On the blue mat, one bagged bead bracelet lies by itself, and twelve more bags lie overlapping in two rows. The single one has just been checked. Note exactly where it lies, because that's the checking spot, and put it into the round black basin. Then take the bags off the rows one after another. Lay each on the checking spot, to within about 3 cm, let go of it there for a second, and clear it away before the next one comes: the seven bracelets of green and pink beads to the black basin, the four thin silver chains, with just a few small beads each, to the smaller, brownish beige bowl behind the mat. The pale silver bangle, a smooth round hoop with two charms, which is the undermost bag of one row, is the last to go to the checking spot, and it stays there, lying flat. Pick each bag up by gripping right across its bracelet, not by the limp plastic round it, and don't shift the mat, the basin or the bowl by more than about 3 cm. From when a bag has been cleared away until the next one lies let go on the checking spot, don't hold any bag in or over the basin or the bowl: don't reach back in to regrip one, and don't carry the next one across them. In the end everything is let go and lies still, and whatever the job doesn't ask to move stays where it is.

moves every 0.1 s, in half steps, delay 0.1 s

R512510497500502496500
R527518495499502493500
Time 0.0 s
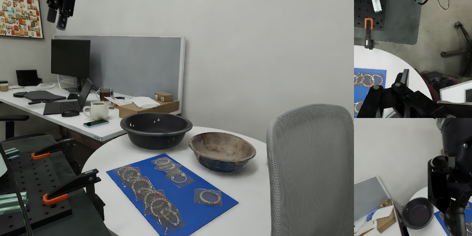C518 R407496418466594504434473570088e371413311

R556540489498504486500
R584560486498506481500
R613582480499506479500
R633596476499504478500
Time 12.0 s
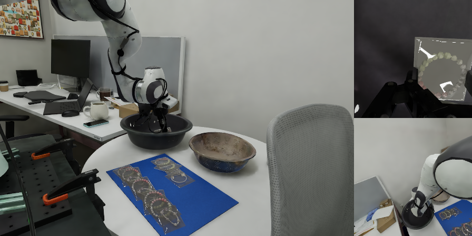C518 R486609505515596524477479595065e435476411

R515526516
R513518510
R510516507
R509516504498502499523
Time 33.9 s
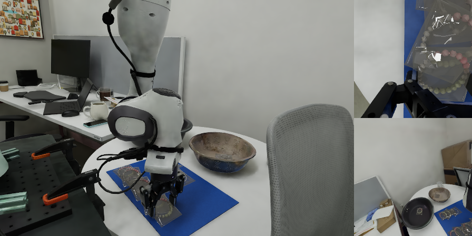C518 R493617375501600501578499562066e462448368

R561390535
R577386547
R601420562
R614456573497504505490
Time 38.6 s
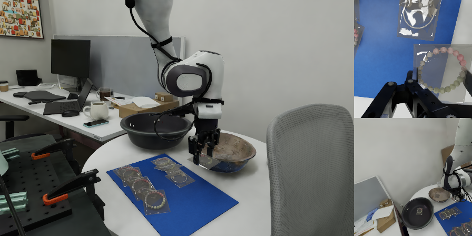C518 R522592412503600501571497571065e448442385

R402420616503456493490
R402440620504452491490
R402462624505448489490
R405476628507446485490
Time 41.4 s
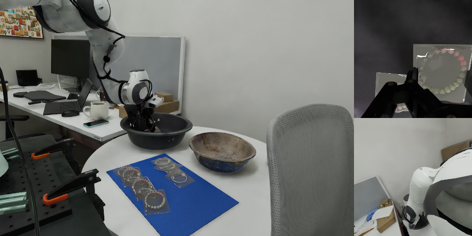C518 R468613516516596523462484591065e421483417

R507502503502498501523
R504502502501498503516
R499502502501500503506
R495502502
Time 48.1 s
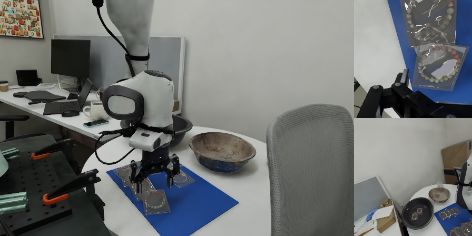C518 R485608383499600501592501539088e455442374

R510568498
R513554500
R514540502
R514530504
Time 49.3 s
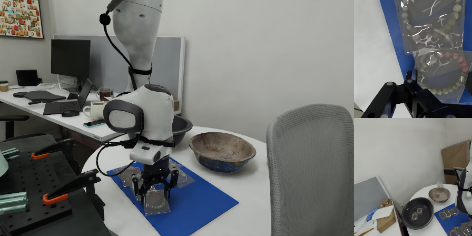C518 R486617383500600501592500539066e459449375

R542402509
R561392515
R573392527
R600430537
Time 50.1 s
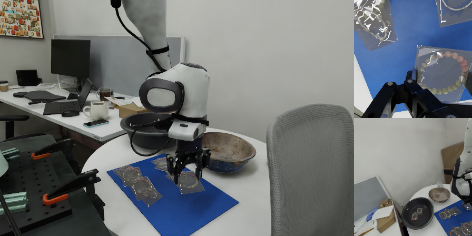C518 R512603390502600502591497541066e452443380

R593568523496502505490
R558568518496502505490
R535560514497502505490
R518544508497504505490
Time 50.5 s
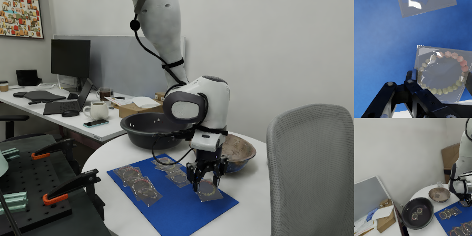C518 R526613392502600500591498541066e458456383

R508530506499504506490
R504512506499504506490
R501500507502504505490
R499494506502504505490
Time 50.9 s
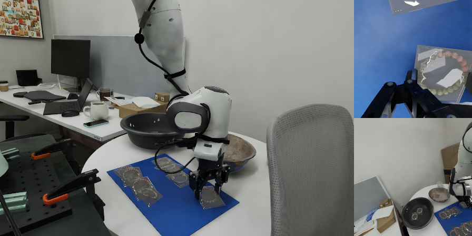C518 R527617392503600500591498541066e459461384

R497494505501504507490
R495494506501504507522
R495494506501504507522
R494498508500502504522
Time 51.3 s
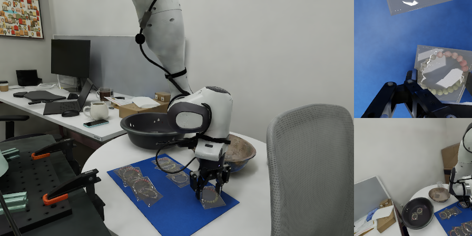C518 R527617393501600500592499540073e460461384

R495502506499502502515
R497502503499500502505
R497502503
R497500503
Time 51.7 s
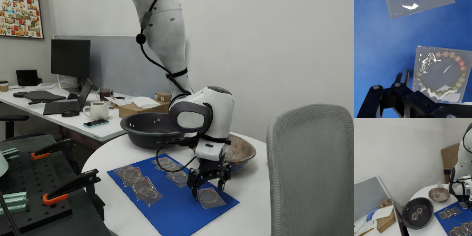C518 R527618393500600501592500540088e460461384

hold
hold
hold
hold
hold
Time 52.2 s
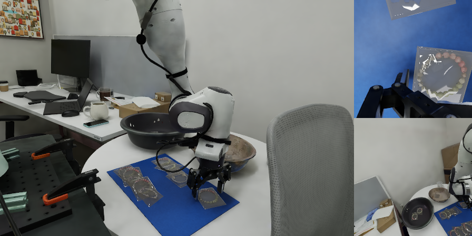C518 R527618393500600500592500540088e460461384

hold
hold
hold
hold
hold
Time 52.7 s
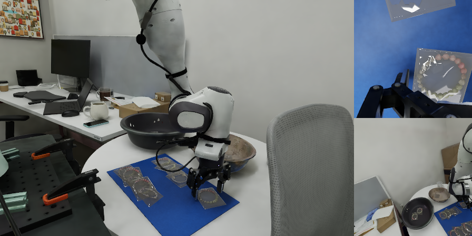C518 R526618394500600500592500540088e460461384

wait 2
R501500498498500499460
R501500498500500500460
R501500498500500500460
R498500499500500500460
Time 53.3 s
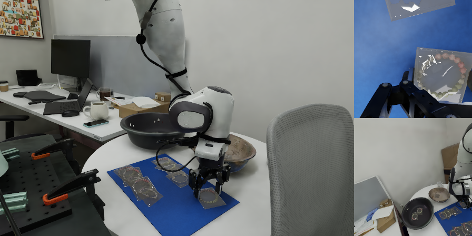C518 R527618394500600500592500540070e460461384

R498484499500500500460
R498468499500500500460
R488434516500500500460
R473402534
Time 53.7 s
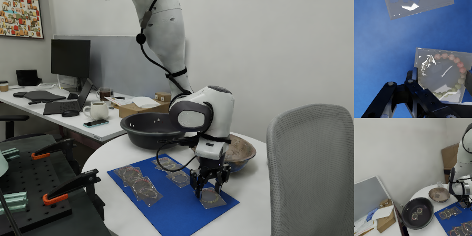C518 R527616394500600500592500540065e458460385

R449380567500492500490
R427368592502484501490
R410370608502472501490
R401376613501462498490
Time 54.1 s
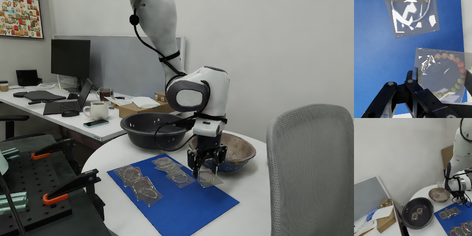C518 R522600407501600500589499546065e449449388

R398388611501452498490
R398398611501444498490
R397416613502438496490
R400428617502432496490
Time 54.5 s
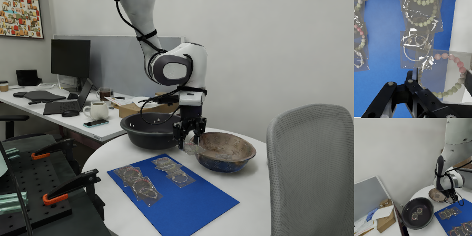C518 R510587425502600500576498565065e438438391

R398448620502426496490
R397462626502424496490
R397478631503422497490
R400486634503420497490
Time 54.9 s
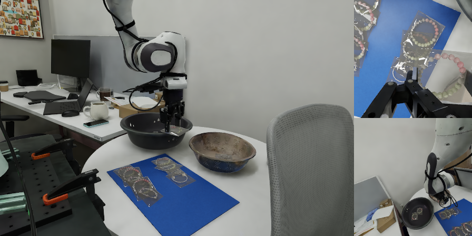C518 R494580444504600501550497587065e428433394

R404490641504420495490
R410494646504422495490
R414510647504424495490
R417530649504426495490
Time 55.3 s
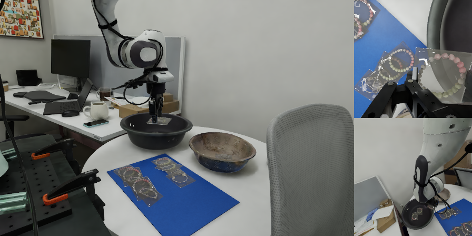C518 R478578464505600504513496599065e422434397

R429568643502432496490
R439598637502436496490
R458628619502442496490
R473648606503448497490
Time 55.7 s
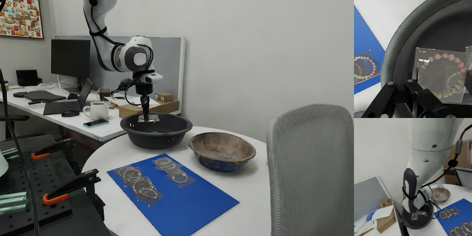C518 R464585483505600506481495598065e419442404

R488646592503464497490
R496636584505478498490
R502610572507488499490
R503588561509492500490
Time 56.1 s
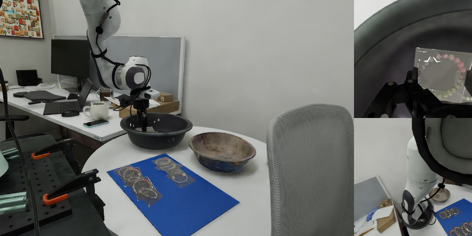C518 R460606493505600504465498594065e420461413

R504562548509492500490
R506544540509494500490
R505526533509494500490
R505516527508496502490
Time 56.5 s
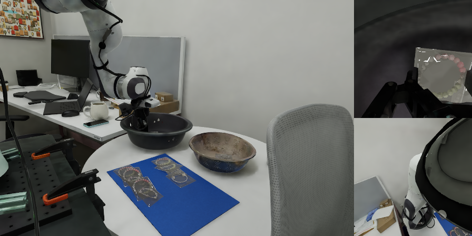C518 R460614496506600505464498593065e421470416

R502510523508496502490
R501506521506496501490
R501506518506496501523
R501506516506496501523
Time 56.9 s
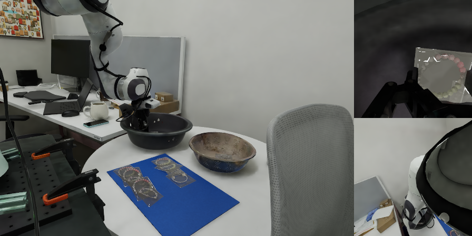C518 R461614497506600505464497593065e421471416

R500508513506496501523
R499506511505498503516
R501506507504498502506
R503502503
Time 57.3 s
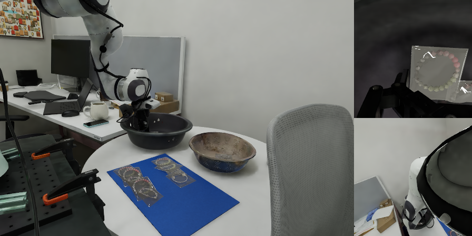C518 R461615499506600507462496593088e421473416

hold
hold
hold
R496498500
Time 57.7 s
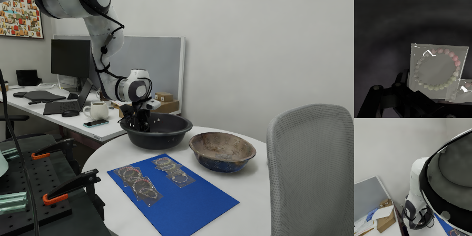C518 R461615499505600508462495592087e422473416

hold
hold
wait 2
R499482497
R498466495
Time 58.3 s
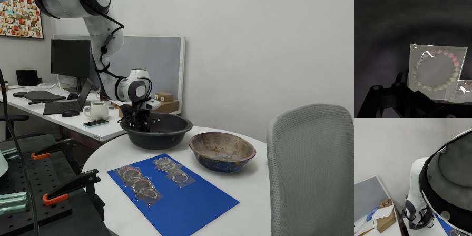C518 R461615499505600508462494592087e422472416

R495428491
R493394486
R489356466497512501500
R487330448497522503500
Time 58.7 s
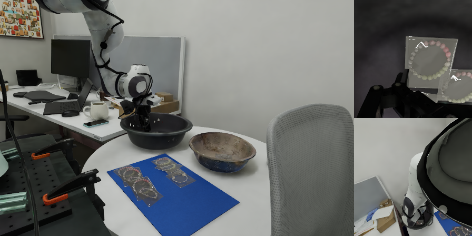C518 R462608501506599511462492592087e422468415

R492336404491536505500
R497350364489546506500
R505392324488556508500
R509430299490560508500
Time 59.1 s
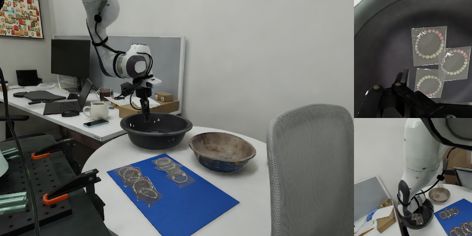C518 R464585492506599510480491598087e419448408

R513462288490566507500
R517478292493568506500
R517494298496570505500
R517500307497570505500
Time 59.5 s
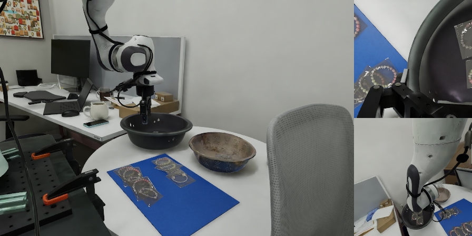C518 R469583464504600504512495599087e419435400

R516512313497572505500
R518520319497572505500
R516532327498568504500
R516540333498566504500
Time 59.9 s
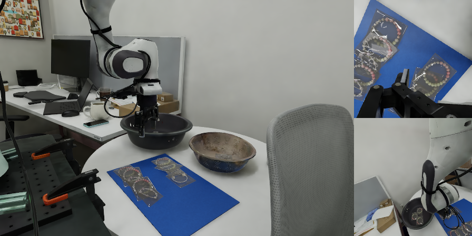C518 R473588441503600502541497591087e422432395

R513548339500562504500
R514554346500558504500
R516560351500552504500
R519562354500544504500
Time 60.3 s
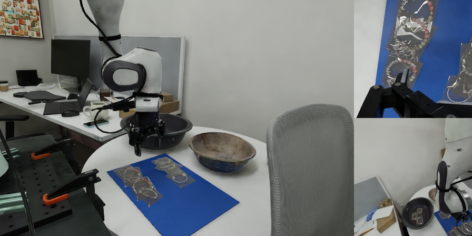C518 R476595416501600500567499574087e431433390

R519558374501528503500
R517552391502516501500
R511538424502508501500
R505528447
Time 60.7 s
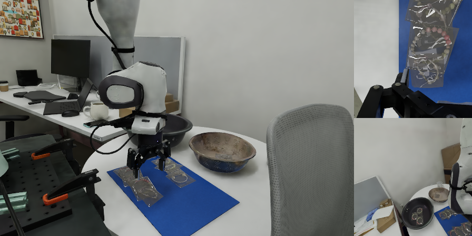C518 R480605393500600500578500563087e446438382

R499514478
R495506496
R495500506
R494498508
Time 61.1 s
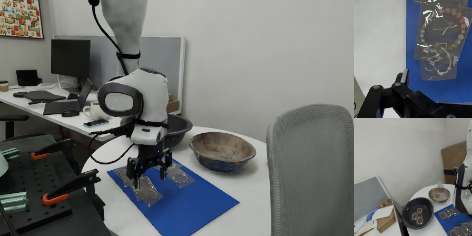C518 R481607390499600500579501562087e451440379

R496498505
hold
hold
hold
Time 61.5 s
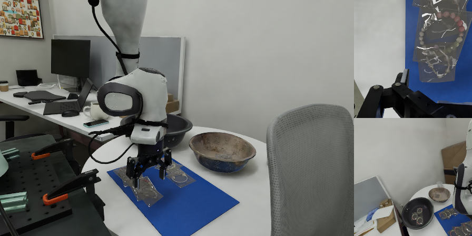C518 R481607390500600500578500562087e451440379

hold
hold
hold
hold
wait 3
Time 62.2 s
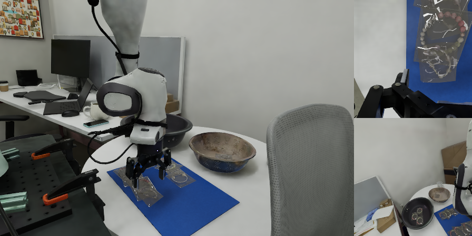C518 R480607390500600500578500562087e451441379

R502510501500498500500
R503522499500496500500
R503542497500494500500
R504560495498492499500
R508564497498494499500
R510560498
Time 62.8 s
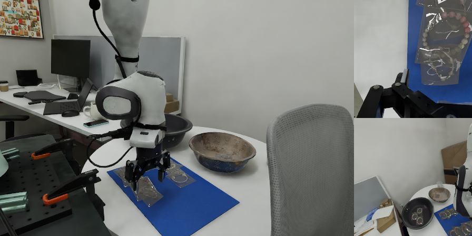C518 R480611389500600500577500564087e454443379

R510546502
R512530503
R511520505
R511514505
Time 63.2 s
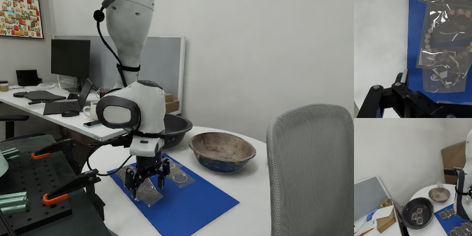C518 R480615389500600499577500564087e456448379

R509512504502496501460
R508512502502496501460
R506512501500498500460
R503510499500498500460
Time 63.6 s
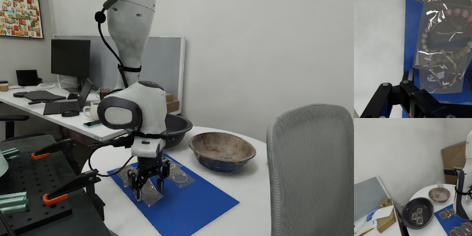C518 R481616390500600500576500565068e457449379

R500506500500498500460
R500502500500500500460
R506486501500500500460
R513470501500500500460
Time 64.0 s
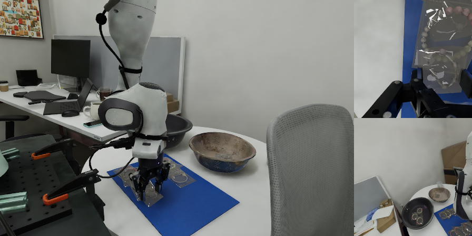C518 R481616390500600500576500565054e457449379

R530432501
R547396502
R576388502
R595392509
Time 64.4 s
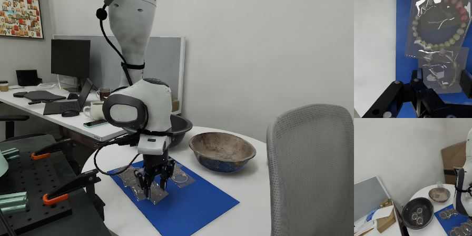C518 R489610389502600500576499565054e455445379

R622430513
R641470510
R646508508
R645534506497502505490
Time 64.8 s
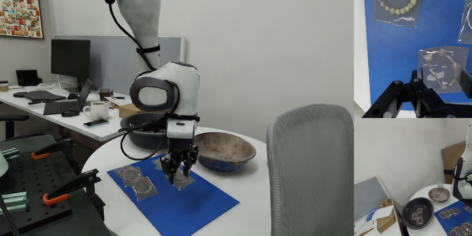C518 R509601390502600501575498566054e452442378

R622558508497502505490
R600570509
R565570508
R540562510
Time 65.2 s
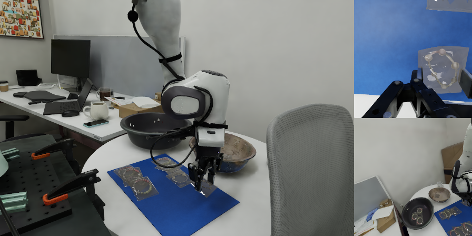C518 R524608390502600501576498565054e458451379

R520546509
R508530512
R503512512
R501500512
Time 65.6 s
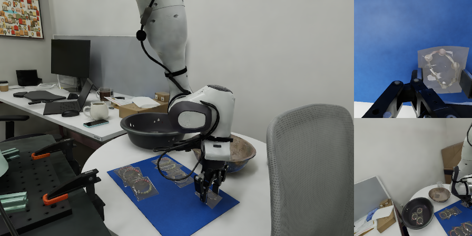C518 R528617390502600500575499566054e461459380

R499494511
R498494510
R497494507500502504534
R496496505499502502534
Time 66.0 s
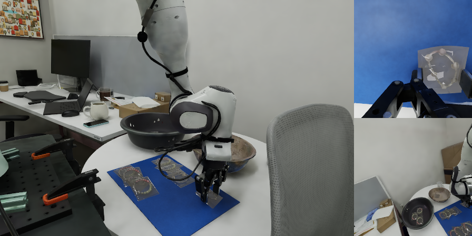C518 R528616391500600500575500566054e462460380

R497500503499502502534
R495504502500502500526
R495504502498502499517
R497504503498500499507
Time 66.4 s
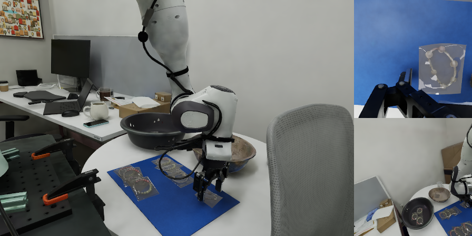C518 R528617392500600501576500565088e462460380

R497502503
hold
hold
hold
hold
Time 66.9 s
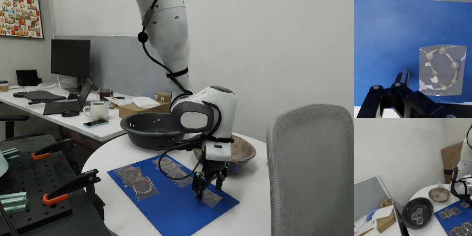C518 R528617392499600500576500565088e461460381

hold
hold
R501500494
R503500495
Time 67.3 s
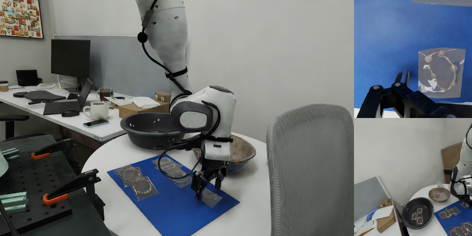C518 R527617393499600500576500565088e461460381

R503500495
hold
hold
hold
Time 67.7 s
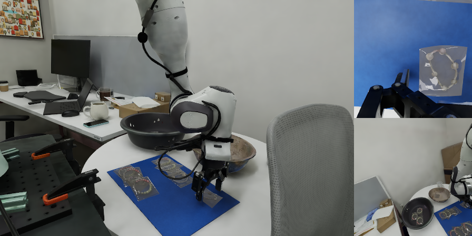C518 R528617392500600500576500565088e461460381

hold
R500500500500500500460
R500500500500500500460
R500500500500500500460
R500500500500500500460
